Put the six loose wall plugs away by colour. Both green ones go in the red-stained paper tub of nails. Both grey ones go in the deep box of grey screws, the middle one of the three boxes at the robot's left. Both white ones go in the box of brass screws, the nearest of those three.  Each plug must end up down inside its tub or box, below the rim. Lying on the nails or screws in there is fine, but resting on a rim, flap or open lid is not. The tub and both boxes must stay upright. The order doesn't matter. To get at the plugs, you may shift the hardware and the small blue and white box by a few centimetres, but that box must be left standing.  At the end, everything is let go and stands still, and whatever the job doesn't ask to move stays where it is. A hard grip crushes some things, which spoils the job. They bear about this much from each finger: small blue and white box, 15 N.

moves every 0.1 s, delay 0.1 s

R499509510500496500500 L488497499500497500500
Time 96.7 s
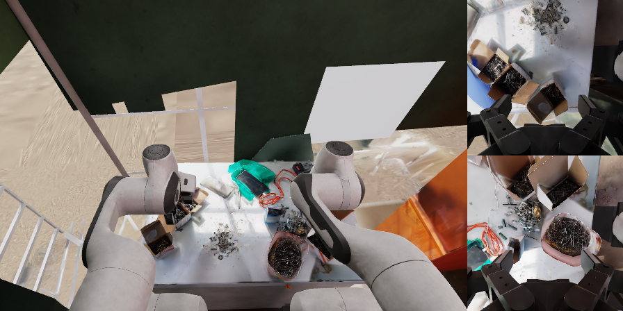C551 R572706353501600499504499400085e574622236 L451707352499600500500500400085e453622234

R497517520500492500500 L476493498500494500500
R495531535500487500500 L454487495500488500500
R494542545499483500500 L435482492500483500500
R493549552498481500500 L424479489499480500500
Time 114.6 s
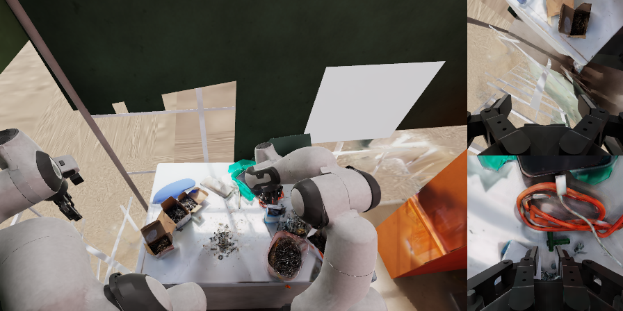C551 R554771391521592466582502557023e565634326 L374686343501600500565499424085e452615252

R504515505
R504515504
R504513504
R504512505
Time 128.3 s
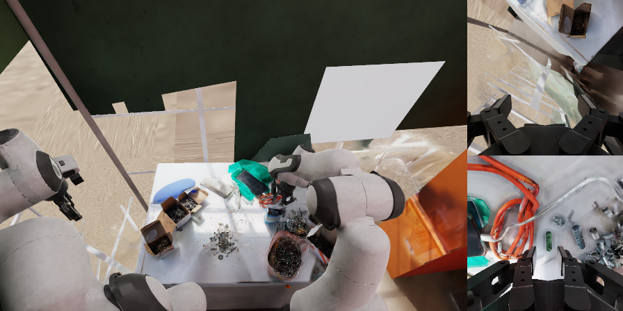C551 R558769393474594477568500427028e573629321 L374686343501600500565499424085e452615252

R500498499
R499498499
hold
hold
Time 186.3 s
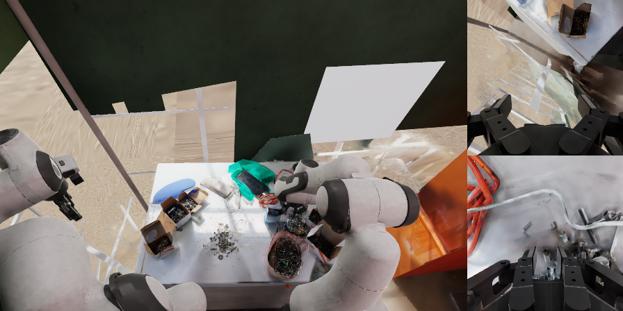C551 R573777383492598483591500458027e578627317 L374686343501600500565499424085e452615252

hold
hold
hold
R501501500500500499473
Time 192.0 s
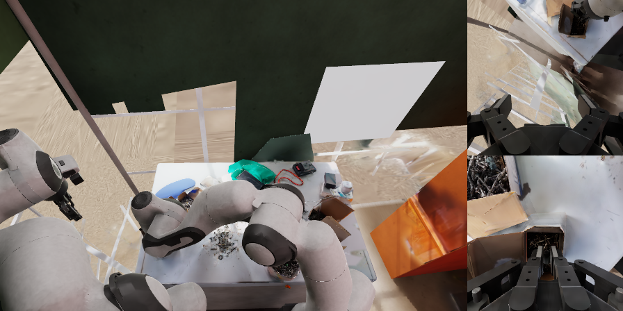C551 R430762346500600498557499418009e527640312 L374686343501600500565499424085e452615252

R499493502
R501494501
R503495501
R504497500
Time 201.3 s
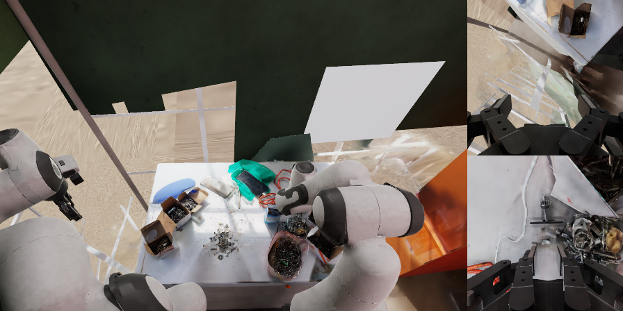C551 R578770385509600499504499400026e573622309 L374686343501600500565499424085e452615252

R501517503
R501516504
R502516505
R502517505
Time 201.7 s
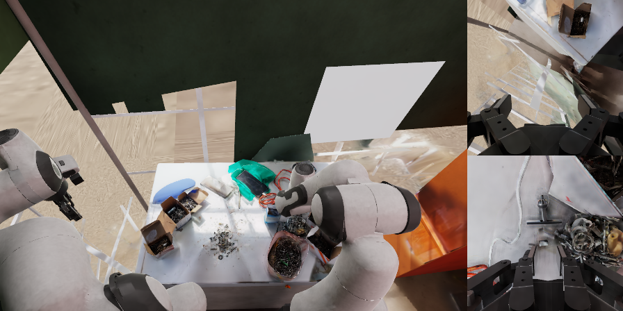C551 R578773384508600499505498400026e573623311 L374686343501600500565499424085e452615252

R502516505
R502515504
R502513505
R502511505
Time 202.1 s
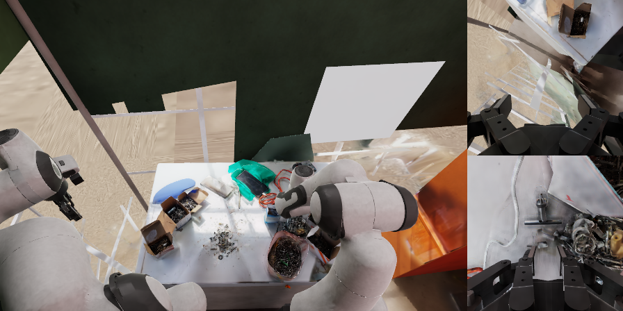C551 R578775384508600499505498400026e573624312 L374686343501600500565499424085e452615252

R503510506
R503508506
R503508506
R502508505
R502508505
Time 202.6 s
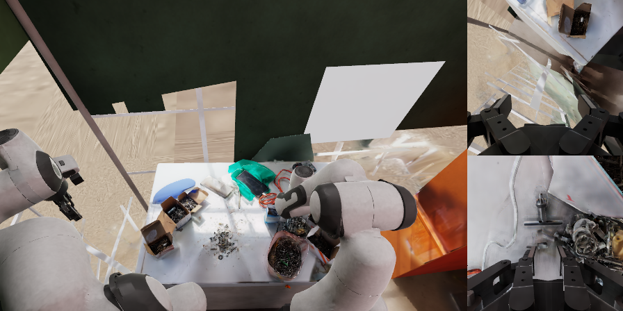C551 R578775384508600499505498400026e573625313 L374686343501600500565499424085e452615252

R502507504
R502506503
R501503502
hold
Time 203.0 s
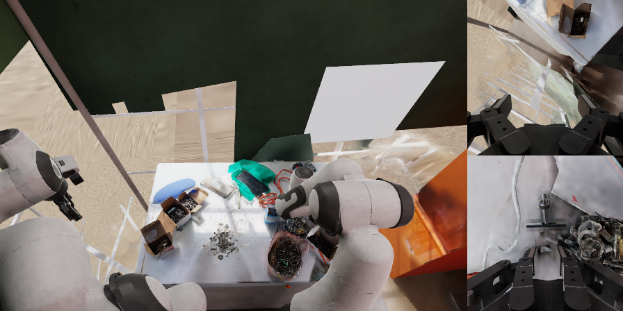C551 R578777385508600500505499400026e573626315 L374686343501600500565499424085e452615252

hold
hold
R500500500500501500475
R500500500500501500475
R500500500500501500478
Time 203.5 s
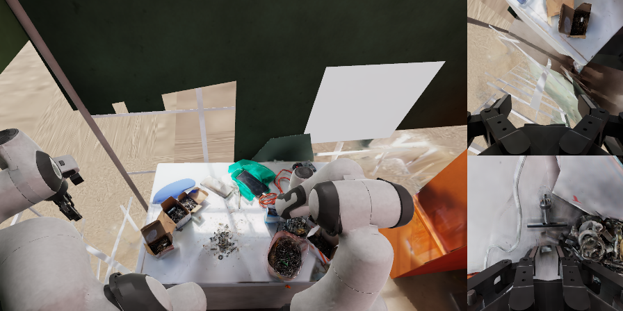C551 R579777386508600500504500400013e573626315 L374686343501600500565499424085e452615252

R500501498500500500487
R499501498500500500487
R499501498500500500487
R499501498
R499501498
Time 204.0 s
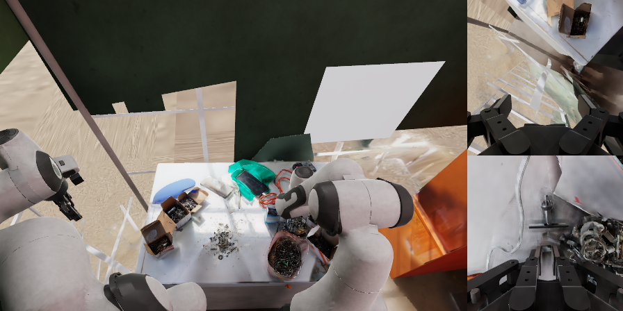C551 R579777386509600500504500400013e573625315 L374686343501600500565499424085e452615252

R499501498
R499501498
R499501498
R498492498
R497483498
R495461498
R493440497
R493416497
R493400496
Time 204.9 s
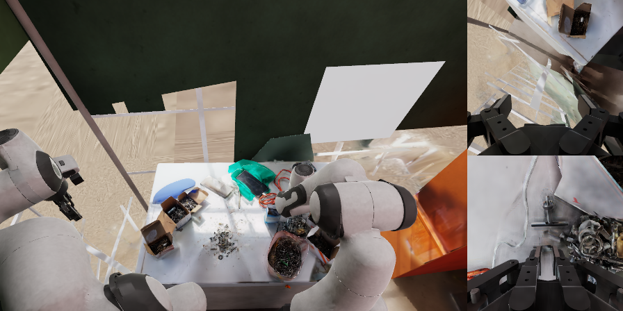C551 R578769387509600500504500400013e573622308 L374686343501600500565499424085e452615252

R490391493
R488390490
R464411482499496502490
R443433476499492503490
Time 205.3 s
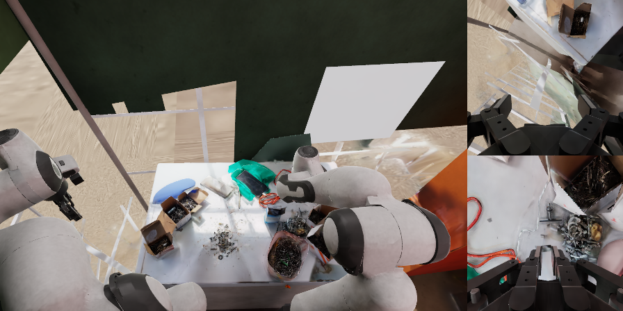C551 R577745388511599501502501400013e573616291 L374686343501600500565499424085e452615252

R422462470498490504490
R412484467498489504490
R410497464497490503490
R412502464497491502490
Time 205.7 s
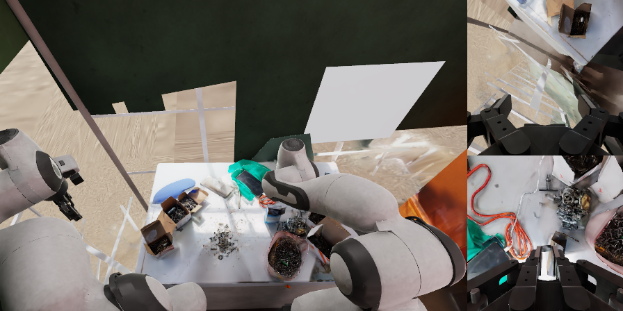C551 R555734382508600502512501401013e571614280 L374686343501600500565499424085e452615252

R414501466498491502490
R415500469498491503490
R415501471498492503490
R415502474498492503490
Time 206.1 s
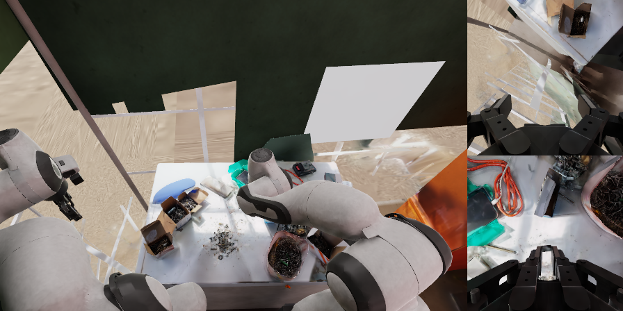C551 R528736372507600501523500403013e567614279 L374686343501600500565499424085e452615252

R413503478498492503490
R410504480498491503490
R409504481498491503490
R408505481498491503490
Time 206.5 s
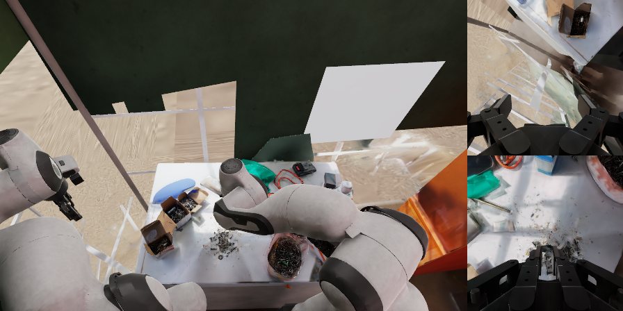C551 R503738364506600502532500405013e562615282 L374686343501600500565499424085e452615252

R408505482498491503490
R409505483498491502490
R409505484499491502490
R409505485499491501490
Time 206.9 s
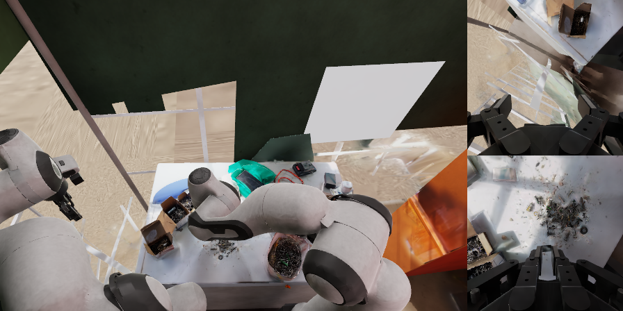C551 R477740356503600501541500409013e554618290 L374686343501600500565499424085e452615252

R409505484499491501490
R408504484498490501490
R410506484498490500490
R412507485498491500490
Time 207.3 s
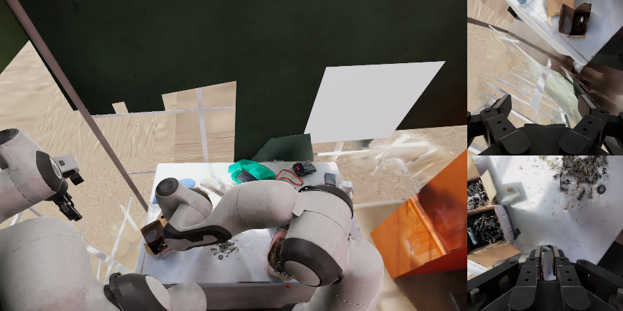C551 R447744347500600501551501414013e542626300 L374686343501600500565499424085e452615252

R426519489498493499490
R439529493498494499490
R460535499499496499490
R476535504
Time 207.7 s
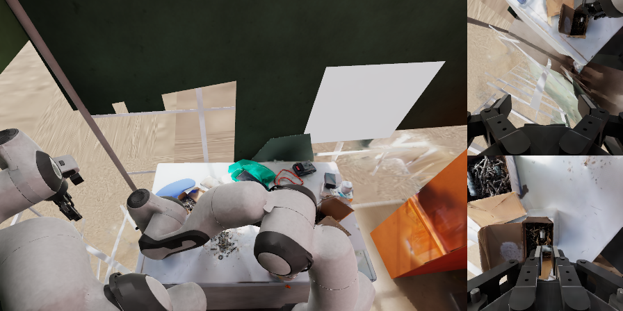C551 R430751342499600500556501417013e531634307 L374686343501600500565499424085e452615252

R487525508
R491513508
R493500508
R493491506
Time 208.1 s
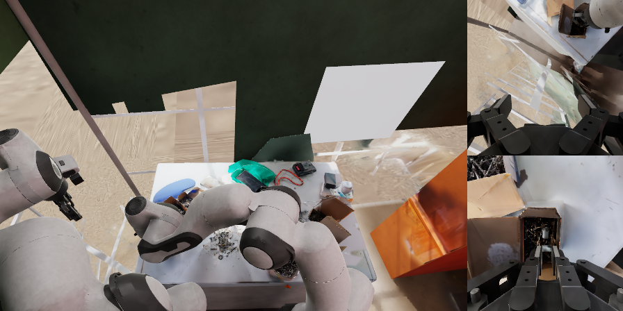C551 R427763342501600499557499418013e525641311 L374686343501600500565499424085e452615252

R493487505
R494486505
R496489504
R500492502
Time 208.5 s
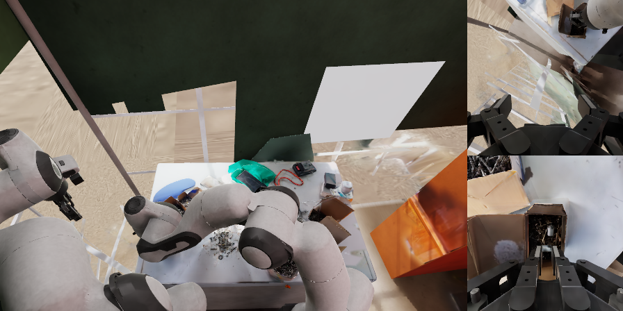C551 R425761343499600500557500418013e525642311 L374686343501600500565499424085e452615252

R503495500
R505497499
R505498498
R504498498
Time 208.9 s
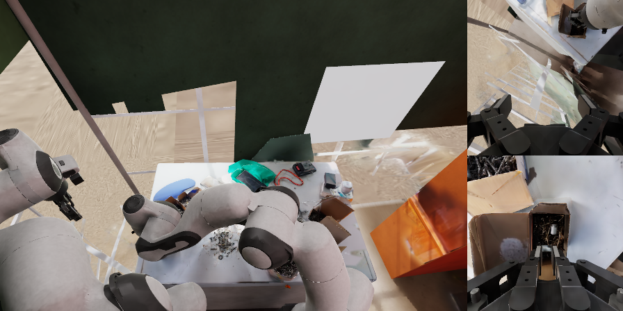C551 R424760344499600500557501418013e525642311 L374686343501600500565499424085e452615252

R503498499
R502499499
R502500498
R502500498
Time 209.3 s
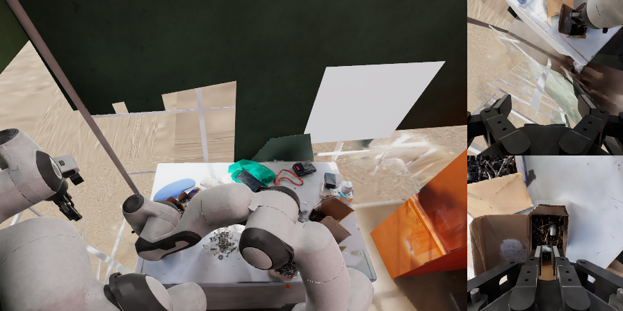C551 R425760344500600500557500418013e525642311 L374686343501600500565499424085e452615252

R502501498
hold
hold
hold
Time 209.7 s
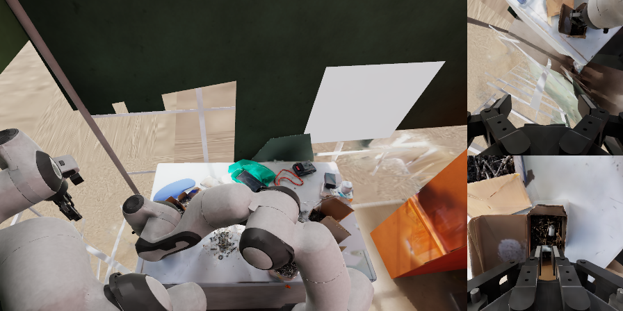C551 R425760343500600500557500418013e525641311 L374686343501600500565499424085e452615252

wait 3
R499503501
R499507501
R498510501
R498514501
R496515502
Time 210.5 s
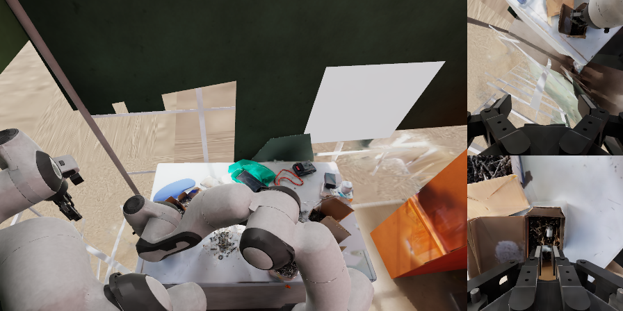C551 R426760343501600500558500418013e525641311 L374686343501600500565499424085e452615252

R496516503
R495515504
R494514504
R494512504500501501514
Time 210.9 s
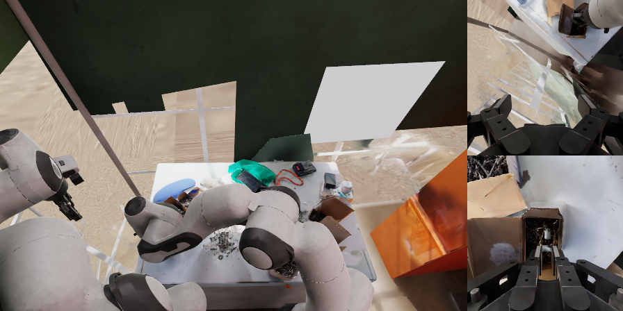C551 R427762342501600500558499418012e525642311 L374686343501600500565499424085e452615252

R493510504500501501511
R493509504500501501511
R493508505
R493497505
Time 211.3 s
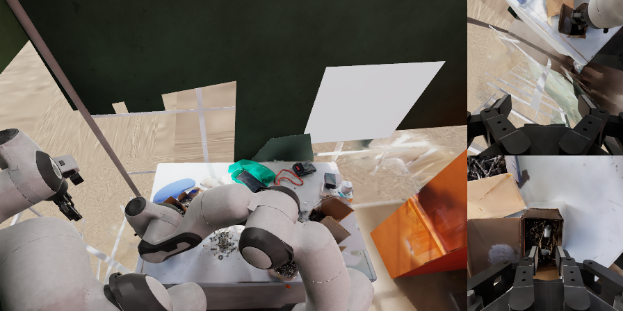C551 R427763342501600500558499418023e525642311 L374686343501600500565499424085e452615252

R493485504
R493462503
R495442502
R502425502
